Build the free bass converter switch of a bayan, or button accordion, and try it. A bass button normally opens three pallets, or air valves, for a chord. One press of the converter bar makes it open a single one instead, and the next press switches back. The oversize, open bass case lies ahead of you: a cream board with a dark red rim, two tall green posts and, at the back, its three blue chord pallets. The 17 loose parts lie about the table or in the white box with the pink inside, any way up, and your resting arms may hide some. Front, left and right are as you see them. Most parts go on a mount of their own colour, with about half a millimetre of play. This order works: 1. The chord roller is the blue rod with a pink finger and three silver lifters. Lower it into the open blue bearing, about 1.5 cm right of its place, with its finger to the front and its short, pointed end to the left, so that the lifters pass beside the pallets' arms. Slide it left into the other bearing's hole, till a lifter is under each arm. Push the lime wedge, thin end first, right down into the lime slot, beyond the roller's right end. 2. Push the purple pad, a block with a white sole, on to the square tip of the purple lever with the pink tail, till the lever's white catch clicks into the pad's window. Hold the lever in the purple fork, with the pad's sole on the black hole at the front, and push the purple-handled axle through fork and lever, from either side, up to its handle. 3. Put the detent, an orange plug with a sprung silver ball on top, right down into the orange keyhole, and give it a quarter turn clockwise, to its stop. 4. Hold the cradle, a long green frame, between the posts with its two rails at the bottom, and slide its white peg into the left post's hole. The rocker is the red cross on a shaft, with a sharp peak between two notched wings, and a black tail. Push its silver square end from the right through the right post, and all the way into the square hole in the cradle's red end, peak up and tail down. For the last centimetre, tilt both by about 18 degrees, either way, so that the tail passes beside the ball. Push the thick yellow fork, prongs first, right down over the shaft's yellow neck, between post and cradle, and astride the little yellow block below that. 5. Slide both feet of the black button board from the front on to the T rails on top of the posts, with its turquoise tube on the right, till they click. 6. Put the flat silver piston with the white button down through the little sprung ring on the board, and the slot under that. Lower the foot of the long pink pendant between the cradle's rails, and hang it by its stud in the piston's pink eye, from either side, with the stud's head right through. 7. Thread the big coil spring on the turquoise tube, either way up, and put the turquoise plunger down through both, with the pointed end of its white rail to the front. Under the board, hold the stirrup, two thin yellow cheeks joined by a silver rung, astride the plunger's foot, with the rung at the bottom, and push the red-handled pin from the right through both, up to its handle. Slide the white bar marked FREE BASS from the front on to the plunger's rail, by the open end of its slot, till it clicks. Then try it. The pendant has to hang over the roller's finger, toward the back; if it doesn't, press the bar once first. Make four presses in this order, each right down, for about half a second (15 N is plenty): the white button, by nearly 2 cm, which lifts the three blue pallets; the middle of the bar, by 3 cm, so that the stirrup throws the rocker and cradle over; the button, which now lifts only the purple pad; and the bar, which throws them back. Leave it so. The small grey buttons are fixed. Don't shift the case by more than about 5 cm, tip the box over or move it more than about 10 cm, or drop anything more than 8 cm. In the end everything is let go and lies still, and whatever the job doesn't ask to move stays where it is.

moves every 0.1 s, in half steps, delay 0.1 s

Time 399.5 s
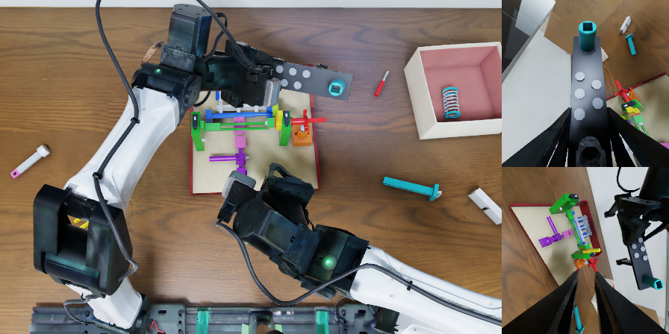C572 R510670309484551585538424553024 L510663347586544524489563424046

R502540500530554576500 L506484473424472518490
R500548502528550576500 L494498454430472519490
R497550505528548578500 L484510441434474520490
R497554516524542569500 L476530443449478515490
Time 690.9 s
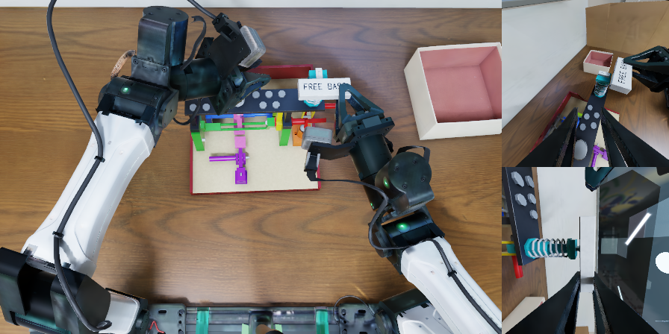C572 R538647336468499595501400499016 L504649339581544539543502410031

R496510501
R498506502
R498504502
hold
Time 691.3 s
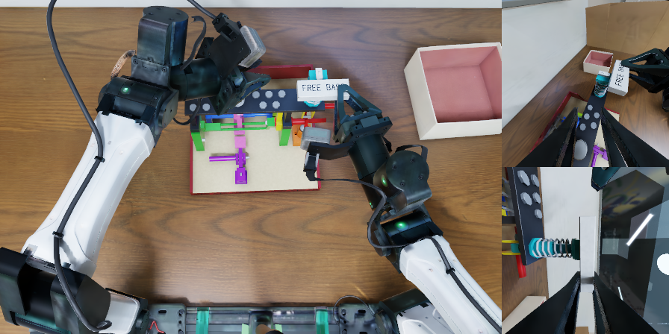C572 R537649337468501595499400500016 L504649339581544539543502410031

hold
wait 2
R496500499500496500490
R494504499
R494504499
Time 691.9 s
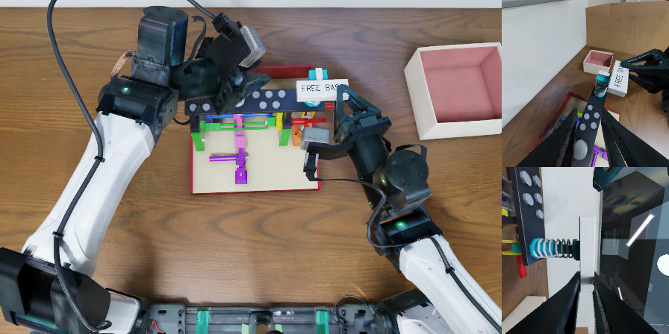C572 R537649337467501594499400501016 L504649339581544539543502410031

R496502499
hold
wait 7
R496502501
R494504501500498500490
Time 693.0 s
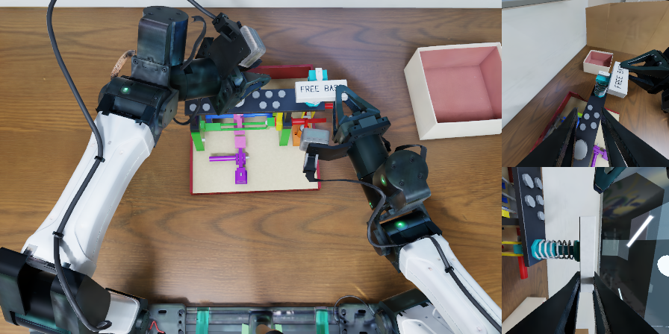C572 R537649337466501594499400501016 L504649339581544539543502410031

R498506502
R502508502
R501508504
R501508504
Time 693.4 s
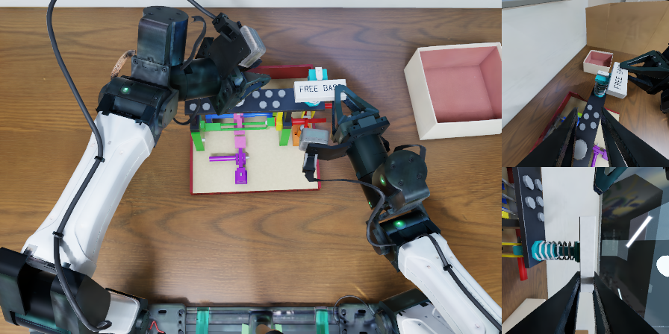C572 R536649337466500594499400500016 L504649339581544539543502410031

R503506507
R502508509
R504508511
R505508515494502499490
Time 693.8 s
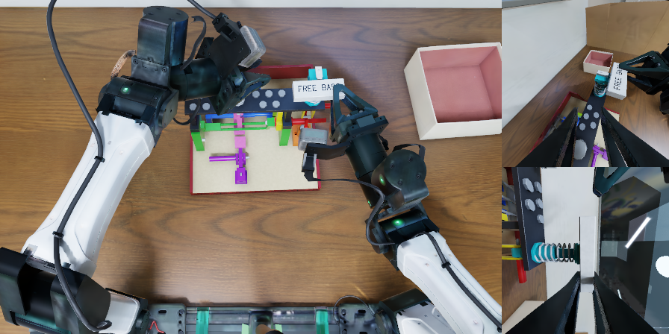C572 R536649337464499593499400499016 L504649339581544539543502410031

R506508518492504498490
R507508522492504498490
R508506520494504499490
R509504516494504499490
